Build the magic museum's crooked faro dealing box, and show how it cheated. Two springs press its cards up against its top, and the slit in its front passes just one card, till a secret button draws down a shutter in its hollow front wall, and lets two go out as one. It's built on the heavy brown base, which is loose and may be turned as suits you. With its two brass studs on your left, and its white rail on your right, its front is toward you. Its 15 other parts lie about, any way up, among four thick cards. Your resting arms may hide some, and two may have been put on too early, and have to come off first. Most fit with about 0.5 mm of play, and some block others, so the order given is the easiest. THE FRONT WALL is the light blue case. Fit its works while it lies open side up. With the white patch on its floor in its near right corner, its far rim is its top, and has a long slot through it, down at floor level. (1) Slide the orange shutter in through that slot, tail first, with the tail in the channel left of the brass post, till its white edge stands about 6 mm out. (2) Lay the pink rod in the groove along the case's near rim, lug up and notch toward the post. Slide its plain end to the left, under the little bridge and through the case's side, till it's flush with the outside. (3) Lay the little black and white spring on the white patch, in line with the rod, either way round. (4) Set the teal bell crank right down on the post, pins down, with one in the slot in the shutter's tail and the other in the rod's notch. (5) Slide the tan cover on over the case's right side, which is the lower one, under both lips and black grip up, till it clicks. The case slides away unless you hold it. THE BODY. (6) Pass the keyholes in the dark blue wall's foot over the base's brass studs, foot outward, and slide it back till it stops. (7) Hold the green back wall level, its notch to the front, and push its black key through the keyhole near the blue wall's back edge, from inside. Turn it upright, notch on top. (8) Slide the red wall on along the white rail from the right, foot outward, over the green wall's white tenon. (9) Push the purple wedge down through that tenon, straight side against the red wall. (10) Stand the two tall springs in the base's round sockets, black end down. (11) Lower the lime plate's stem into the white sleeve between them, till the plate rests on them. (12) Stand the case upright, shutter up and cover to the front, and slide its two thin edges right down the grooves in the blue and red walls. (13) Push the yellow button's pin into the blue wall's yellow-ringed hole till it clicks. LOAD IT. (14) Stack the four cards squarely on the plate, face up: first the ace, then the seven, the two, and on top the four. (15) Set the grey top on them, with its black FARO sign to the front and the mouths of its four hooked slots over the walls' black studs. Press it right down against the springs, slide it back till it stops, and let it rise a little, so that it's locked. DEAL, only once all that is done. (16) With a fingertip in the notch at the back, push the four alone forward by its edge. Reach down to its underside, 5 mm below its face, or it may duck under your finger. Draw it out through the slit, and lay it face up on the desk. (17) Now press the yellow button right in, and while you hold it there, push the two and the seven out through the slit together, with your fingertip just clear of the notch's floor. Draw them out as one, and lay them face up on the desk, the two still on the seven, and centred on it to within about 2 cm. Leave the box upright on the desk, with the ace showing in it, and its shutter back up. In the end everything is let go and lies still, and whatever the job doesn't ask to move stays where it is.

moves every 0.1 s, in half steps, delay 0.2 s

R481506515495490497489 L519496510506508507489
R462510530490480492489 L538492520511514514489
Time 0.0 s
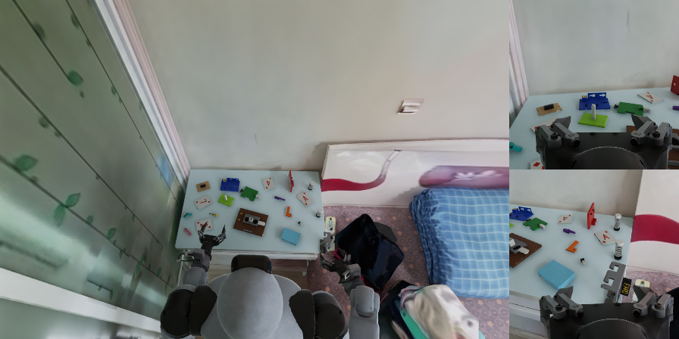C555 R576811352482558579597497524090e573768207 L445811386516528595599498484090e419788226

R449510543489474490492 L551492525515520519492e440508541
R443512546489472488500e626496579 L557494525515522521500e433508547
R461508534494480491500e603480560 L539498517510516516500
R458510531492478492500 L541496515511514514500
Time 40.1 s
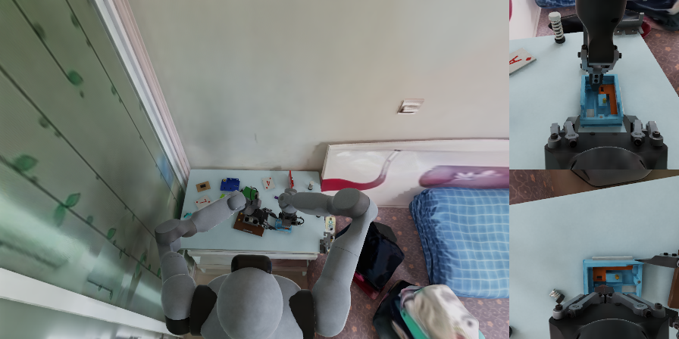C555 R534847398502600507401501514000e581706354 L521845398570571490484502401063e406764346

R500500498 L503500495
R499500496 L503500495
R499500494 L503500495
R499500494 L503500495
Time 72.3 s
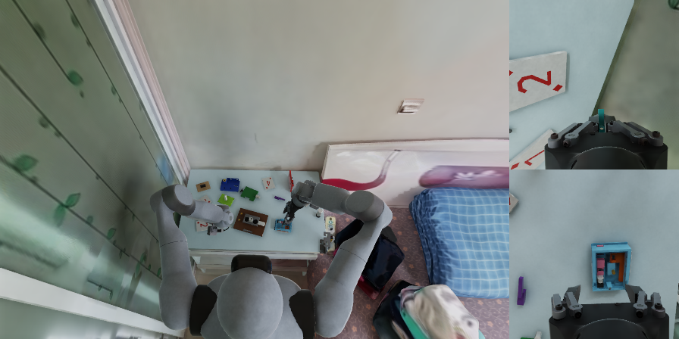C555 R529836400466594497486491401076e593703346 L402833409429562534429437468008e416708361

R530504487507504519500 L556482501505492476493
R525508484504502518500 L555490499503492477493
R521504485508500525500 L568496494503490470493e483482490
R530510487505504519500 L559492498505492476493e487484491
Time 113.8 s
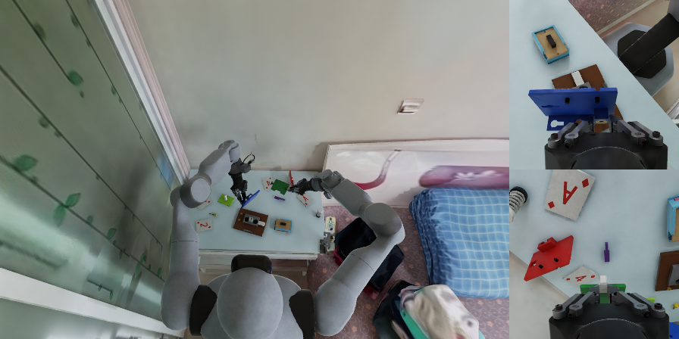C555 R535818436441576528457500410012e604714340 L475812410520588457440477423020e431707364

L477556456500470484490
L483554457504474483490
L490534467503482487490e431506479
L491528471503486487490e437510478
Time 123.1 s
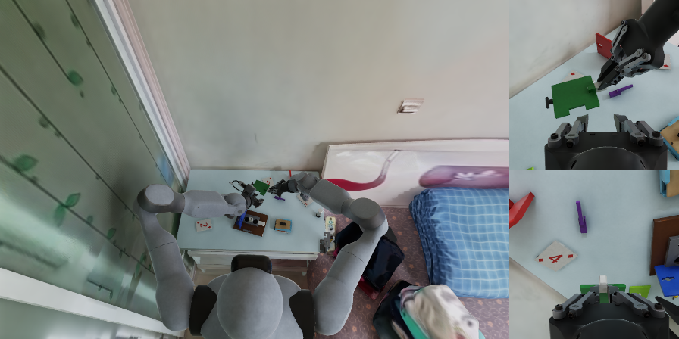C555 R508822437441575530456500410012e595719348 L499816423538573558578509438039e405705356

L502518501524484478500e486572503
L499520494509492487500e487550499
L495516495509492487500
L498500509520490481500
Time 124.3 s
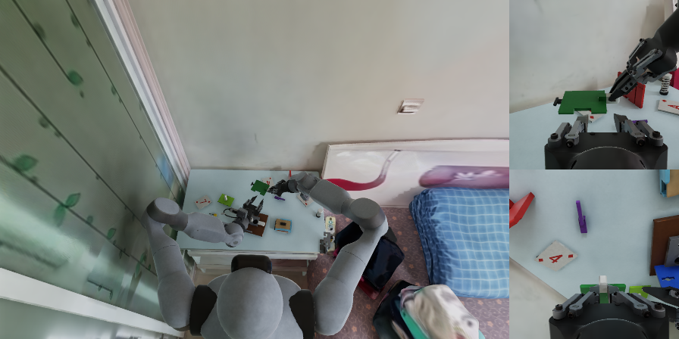C555 R508822437441575530456500410012e595719348 L499820426541538583590501456039e402729357

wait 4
L501502504
L504502509
L506504509
L508502508e495514495
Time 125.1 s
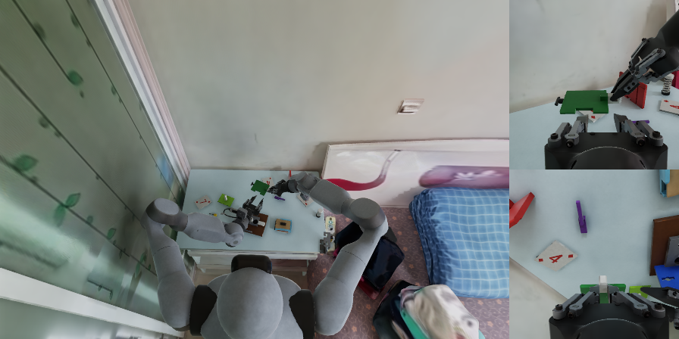C555 R508822437441575530456500410012e595719348 L498820427540538583590501456039e402730356

L508504508500502498500e492516494
L506502509
L504504509
L506504509
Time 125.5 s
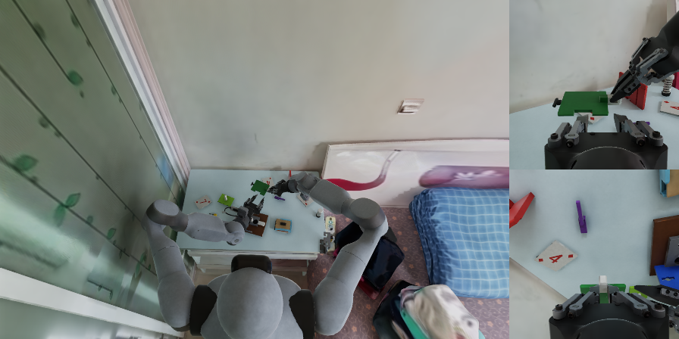C555 R508822437441575530456500410012e595719348 L499821429541538583590500456039e402732356

L508504508
L508504508
L508504508
L508504508
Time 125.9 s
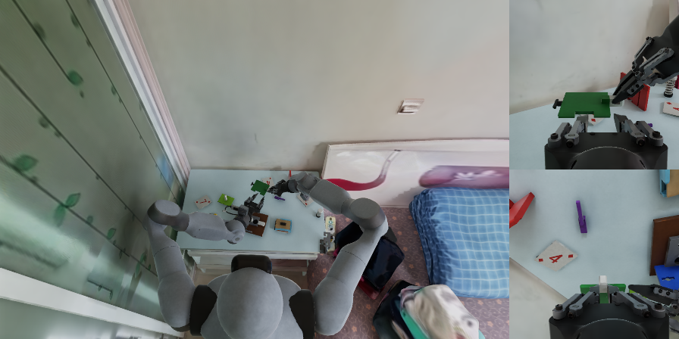C555 R508822437441575530456500410012e595719348 L500822431541538583590500456039e403733356

L508504508e500512498
L510504506e499514496
L505502503500502500474
L502500501500502500474
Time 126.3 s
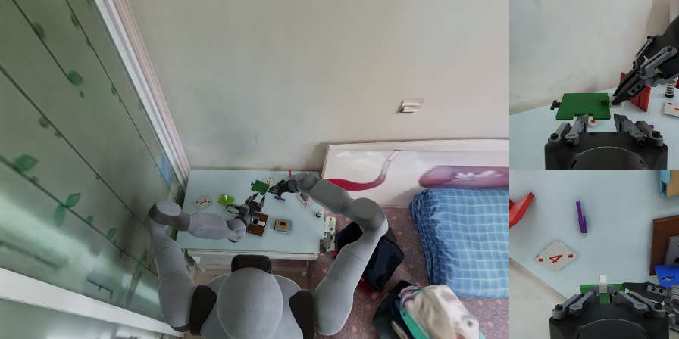C555 R508822437441575530456500410012e595719348 L501823432541538583590500455035e403735356

L500500502500500500483
L502498500500500500488
L502498500500500500488
L500498500500500500488
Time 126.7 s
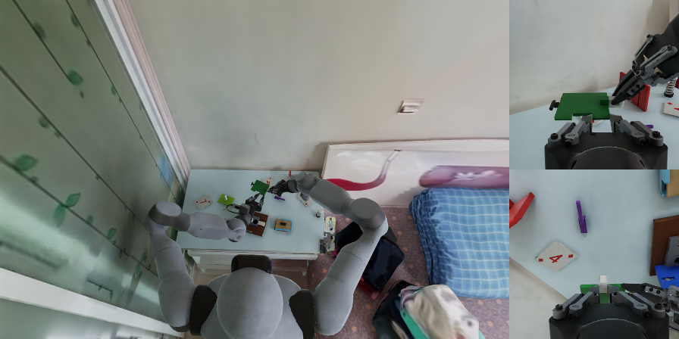C555 R508822437441575530455501410012e595719348 L501823432541538583589501455026e403735356

L500500500
L502500500
hold
hold
R500500500500500502515
R500500500500500502515
R501500498500500500512
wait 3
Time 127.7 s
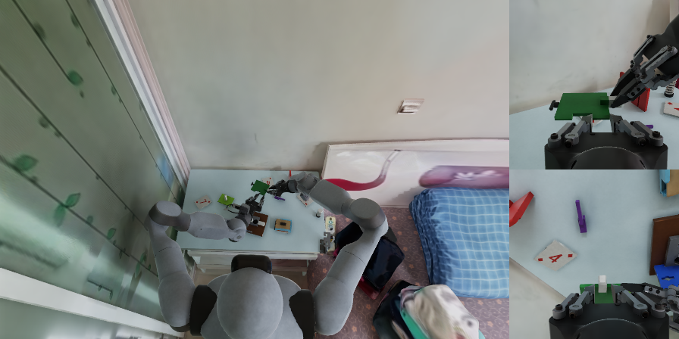C555 R508822436441575529456500410026e595719348 L501823432541538583589500455026e403735356

hold
R508490498
R515482494
R520476491
R520474487
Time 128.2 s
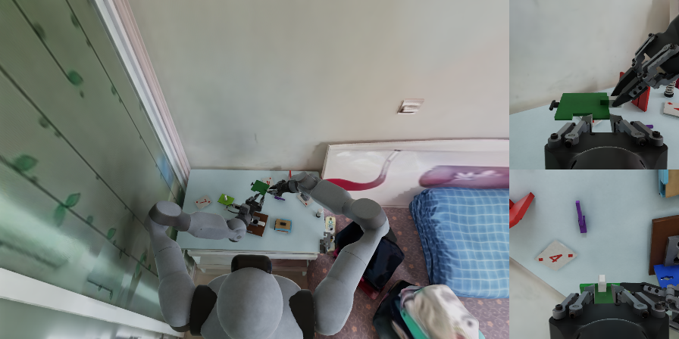C555 R509820436441575530455501411026e596718347 L501823432541538583589500455026e403735356

R520474487 L493498471
R518474488 L486498442
R510486491 L509502434497484505490
R501496496 L538500444496470509490e567540523
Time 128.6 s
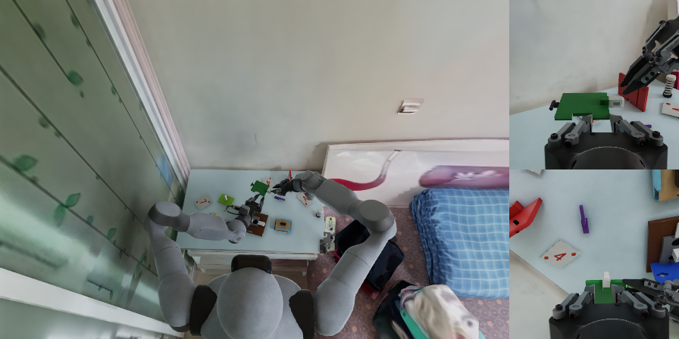C555 R514815434441575530455501411026e600715344 L500822427541537583589501455026e405736357

R499502496 L555494456497486505490e555536516
L529486456495490503490
L506476449494482508490
L525474449495490503490
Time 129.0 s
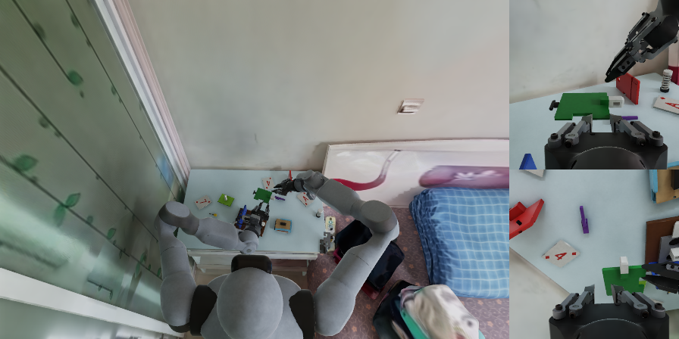C555 R514814434441575530455501410026e601714343 L504821419524542588596506471026e412740359

L514480447500490500490
L492486440507482502490
L496524441503496497490e502562483
L489558462501506494490e463568468
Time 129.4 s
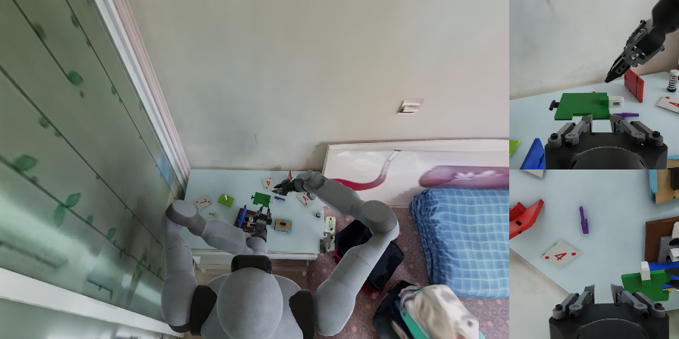C555 R514814434441575530456501410026e601714343 L506815408513541590598508483026e416743359

L468568477499504496490
L481552482501504496490
L484530492
L486526493500504500490e470528476
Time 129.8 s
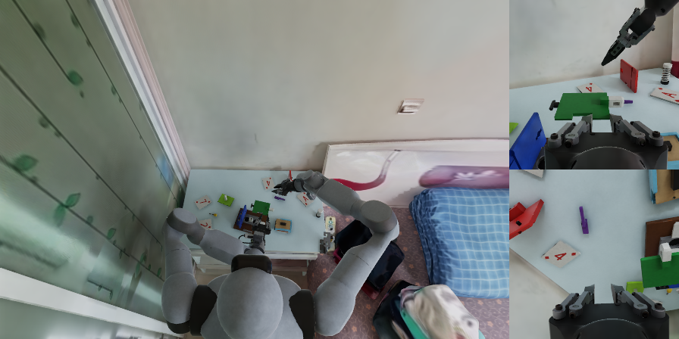C555 R514814434441575530456501410026e601714343 L504825402519539590598503478026e414753355

L488524493500506498490e462532470
L479532491
L488520495500502498490
L491516496
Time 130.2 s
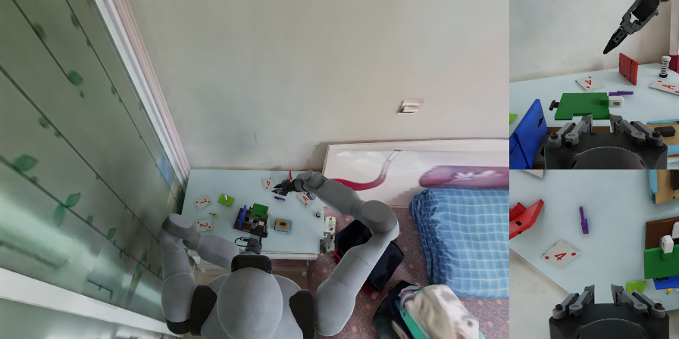C555 R514814434441575530456501410026e601714343 L502830400522539590597503475026e409757352

L488518495500502500490e476520477
L493516496e473524474
L487518497498500499490
L491512498500502498490
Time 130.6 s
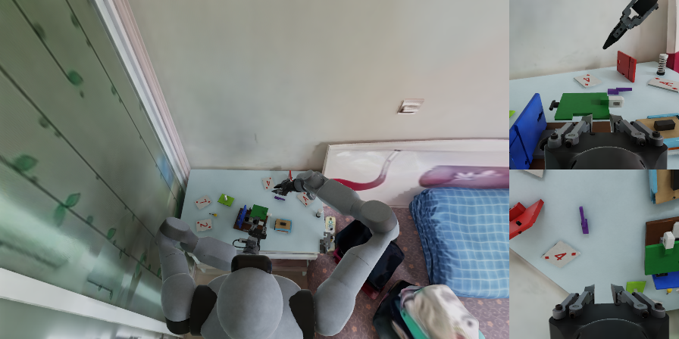C555 R514814434441575530456501410026e601714343 L501833400524538589596502473026e406759349

L491508498
L495508497
L497506497e491510490
L498504499e491508490
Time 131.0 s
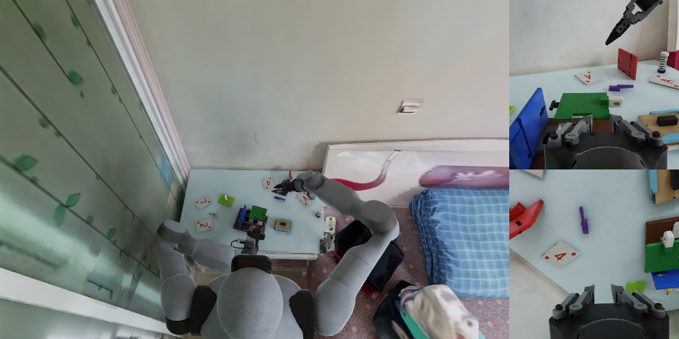C555 R514814434441575530456501410026e601714343 L500834400525538589596500473026e404761347

L496504499
hold
hold
L494504501
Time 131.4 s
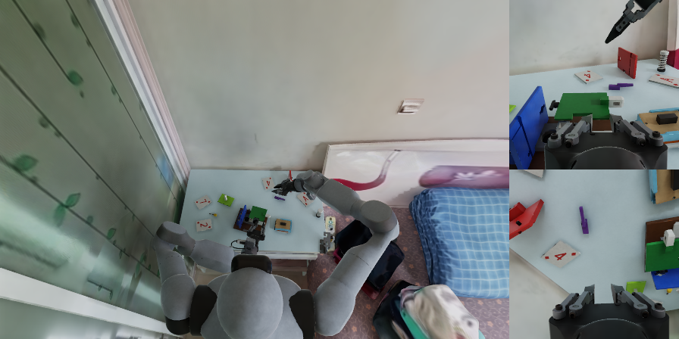C555 R514814434441575530456501410026e601714343 L500834399525538589596500473026e403762346

L493506504501500498490
L491508504
L490512500500502498490e481514480
L491508498e478514478
L488506501
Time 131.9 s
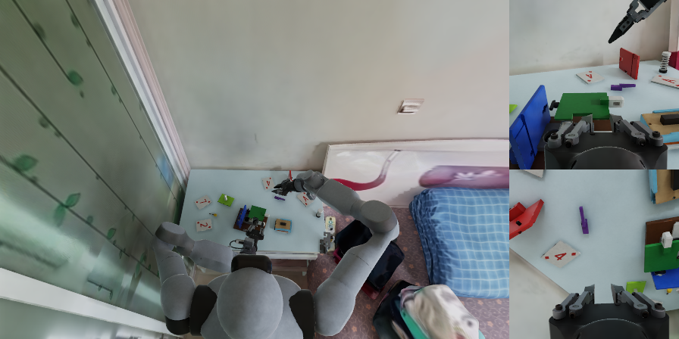C555 R514814434441575530456501410026e601714343 L499835400527537589596499471026e402762345

L492500502
L492500502
L496500501
Le496508491
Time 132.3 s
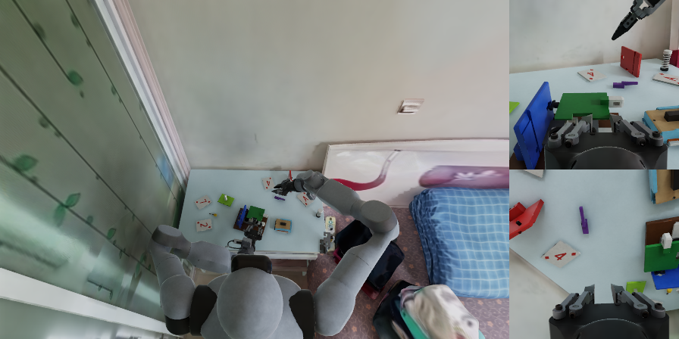C555 R514814434441575530456501410026e601714343 L497836400526537589596499472026e399763343

Le496508491
hold
hold
hold
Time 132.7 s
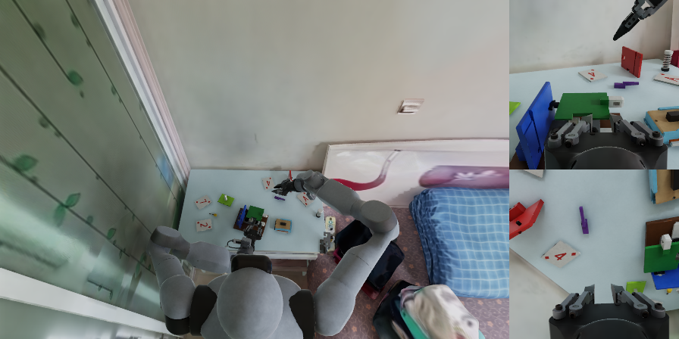C555 R514814434441575530456501410026e601714343 L497836401527537589596499472026e398764342

L498500500
L496500501
L494500501
L494500499
L494500501e489508486
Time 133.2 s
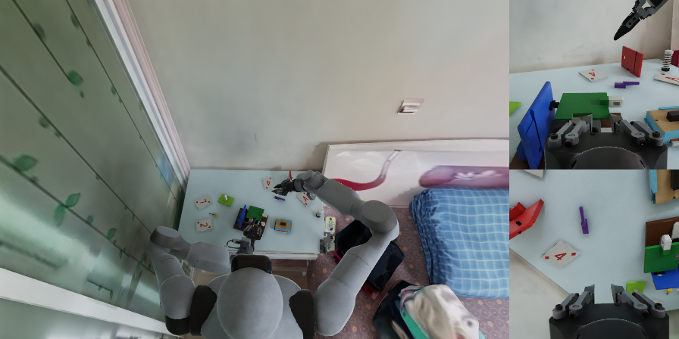C555 R514814434441575530456501410026e601714343 L496836401527537589596499472026e398764341

L494500501e489508486
L492500502
L492500502
L494500501
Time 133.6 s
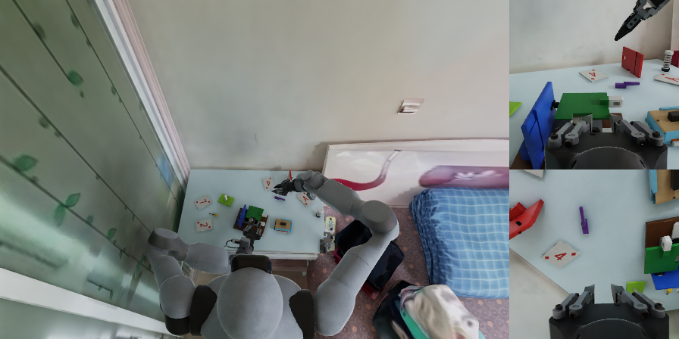C555 R514814434441575530456501410026e601714343 L495836401527537589596499472026e396765340

L494500501
L493500504
L493500504
L491500504e491506488
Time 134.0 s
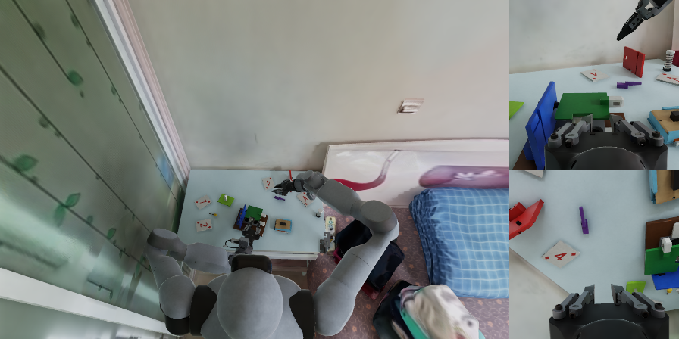C555 R514814434441575530456501410026e601714343 L494836401527537589596499471026e395764339

L491500504e489508486
L490500502
L492500502
L494500501
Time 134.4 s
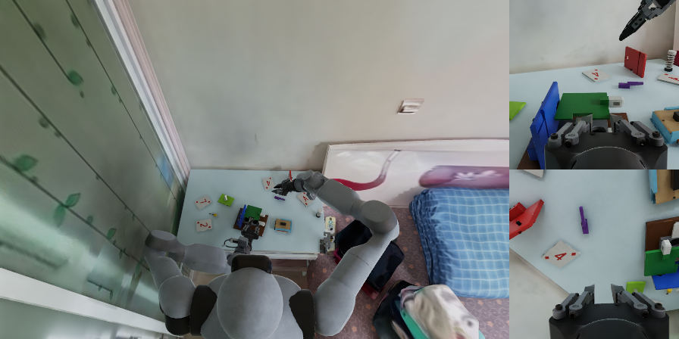C555 R514814434441575530456501410026e601714343 L493836401527537589596499472026e394765338

L497502503
L497502503
L497500503
L497500503
L497500503
L497500503
L496500501
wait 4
L499500502494500501490
L499498502486500503490
L499494502481498505490
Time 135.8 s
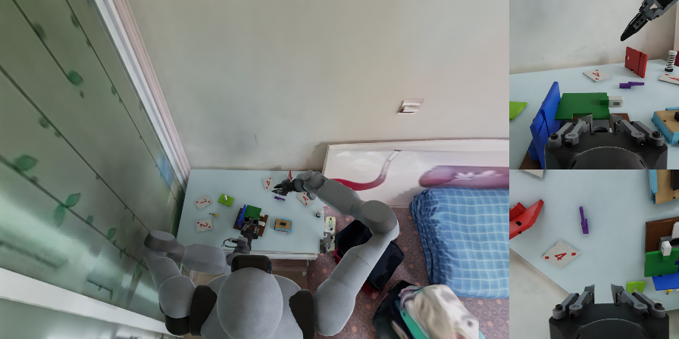C555 R514814434441575530456501410026e601714343 L493836401527538588596499471026e393764338

L499492502481498507490
L500492502483500506490
L500492502482500504490
L500492502481500505490
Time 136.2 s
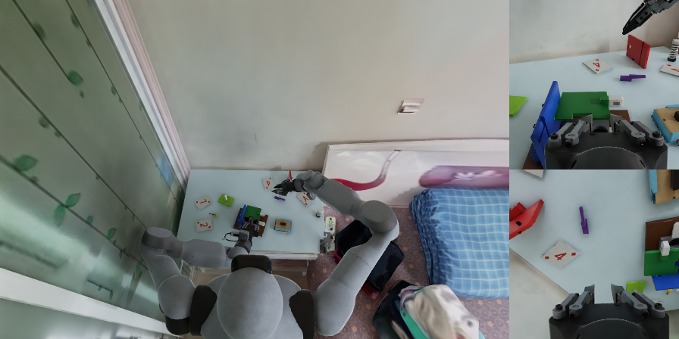C555 R514814434441575530456501410026e601714343 L493835402525551582596499472026e392760340

L500492502481500505490
L501492504482500504490e497488503
L501492504483500506490e499490504
L501492504481500507490
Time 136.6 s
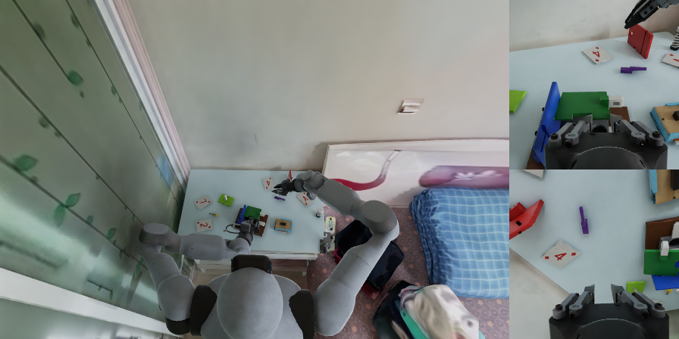C555 R514814434441575530456501410026e601714343 L493834402523564574596498472026e391755342

L501492504481500507490
L501494506482500504490
L501494506482500504490
L501494506483500506490
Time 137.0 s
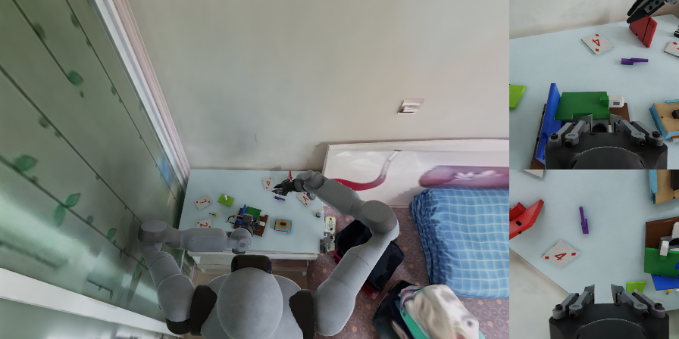C555 R514814434441575530456501410026e601714343 L493832402520574564596498472026e392753344

L501494506483500506490
L501494506483500506490
L502494508483500506490
L502494508481500507490
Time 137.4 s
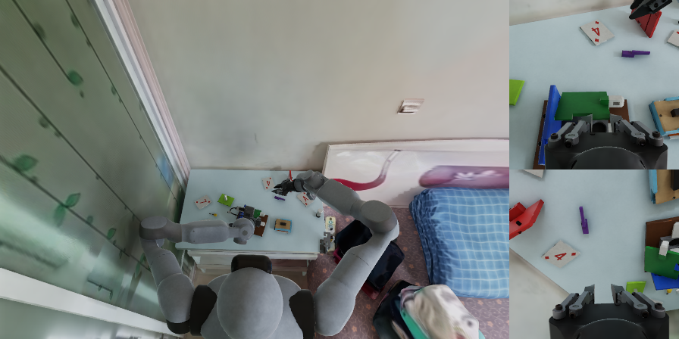C555 R514814434441575530456501410026e601714343 L493832402517583553596498472026e394749347

L502494508481500507490
L502494508483500506490
L502494508485500506490
L502494510493500504507
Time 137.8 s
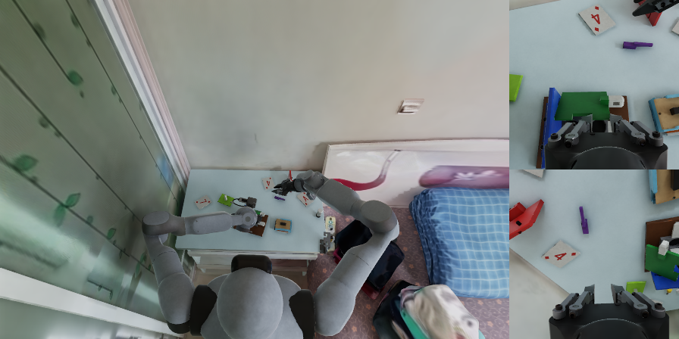C555 R514814434441575530456501410026e601714343 L493831403513591540596498472026e398746350

L503492512
L505492511e507474511
L506490515e507470513
L504490516
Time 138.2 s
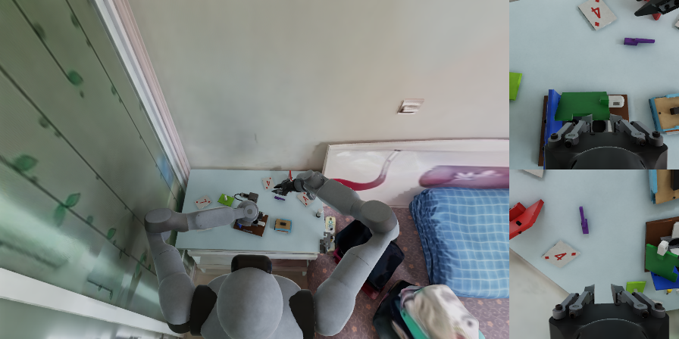C555 R514814434441575530456501410026e601714343 L493830404512593536596499473026e400744352

L504490516
L504490518
L505490519
L505492519e509476510
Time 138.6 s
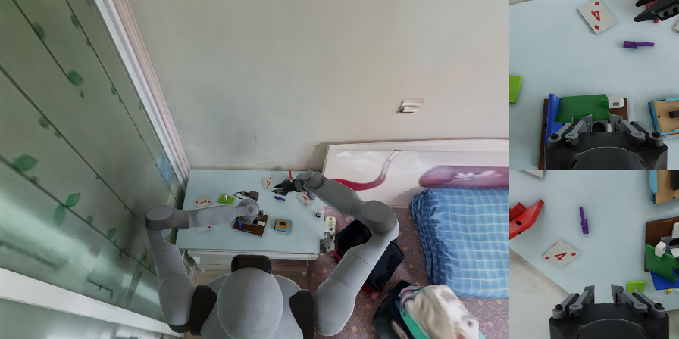C555 R514814434441575530456501410026e601714343 L494829405512593536596499472027e401741354

L505492519e509474510
L500500500500500500500
L500500500
hold
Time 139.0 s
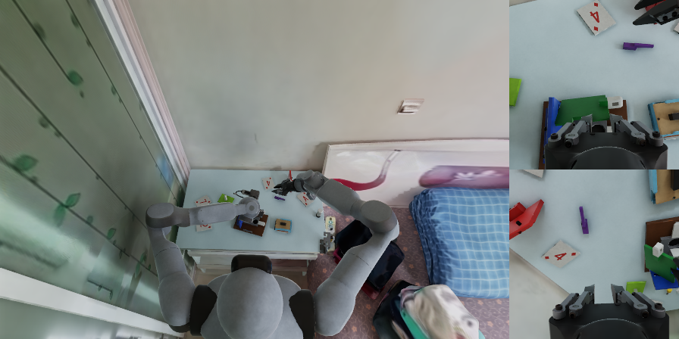C555 R514814434441575530456501410026e601714343 L494829406511593535596499472027e402739355

hold
hold
R508504508498510499505 L500500502500500500514
R516508517495518495505 L500500502500500500509
R524512521491526496500 L501486494500502500505
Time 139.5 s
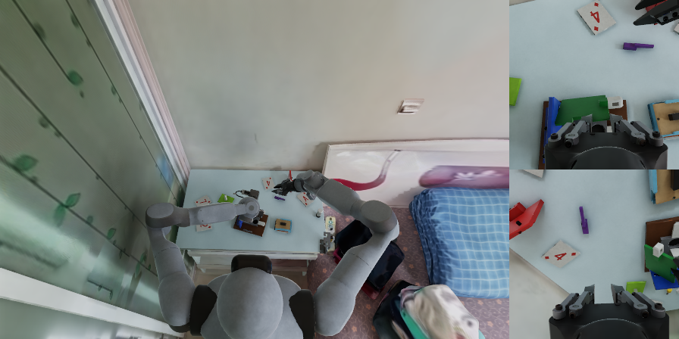C555 R515815434442576531453500412027e601714343 L494829406512593535596498473030e402738355

R527514526488530495500 L501472485
R527516528490532494500 L498466484505514503500
R525514529490532494500 L501468485510526506500e485460499
R527516526490532494500 L501486485510532508491e487460499
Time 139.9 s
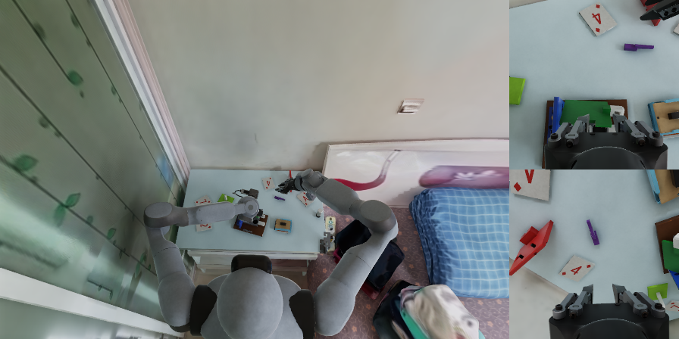C555 R521817440453580537435497424030e600715344 L493824405512592537595500469036e400736355

R528516530492532494500 L500498492511536510491
R529516528493532496500 L498506492510536508494
R529516528493534496500 L500506492510536508500
R529516528492534494500 L498508490511536510500e496454501
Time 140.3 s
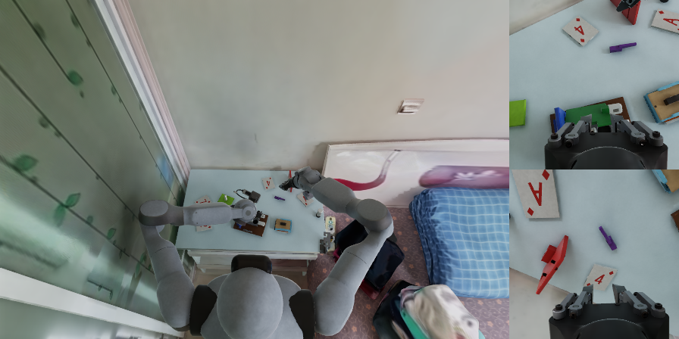C555 R529821446468585542416496445030e596717346 L493823405517589542582510444027e398728354

R527516528493532496500e468498522 L500508490511536510500e501444504
R530516530493534496500e466496522 L495506495513536511500
R538514532494534493500 L498508490513536511500
R530514530497532495500 L497508488511532510500e505456503
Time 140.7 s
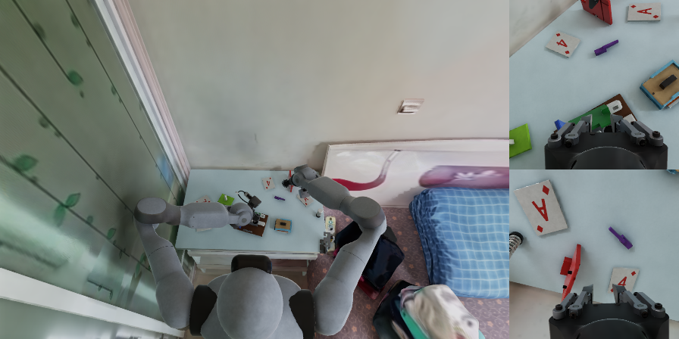C555 R535824451480588543406496465030e592719349 L493823405522587545567520428027e396722354

R526516523497528495500 L498506490508528508500e514446507
R516512517497520497500 L497502497508522508500
R514508517498518499500e475496514 L497506495508520508500
R513508513500516498500e474492512 L502506491508522506500e520458507
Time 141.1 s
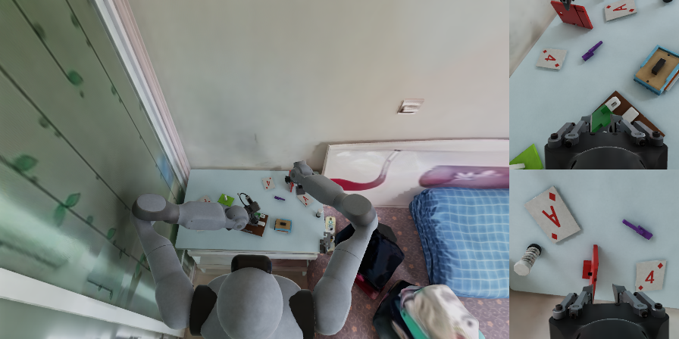C555 R540827456493590543401499486030e586720353 L493824405526584547548531418027e398714354

R515502513501512496500 L500506490508520506500e527448508
R511500510500510498500 L495502495506514507500
R504500507 L498508492508520508500
L501506494515530511500e522466505
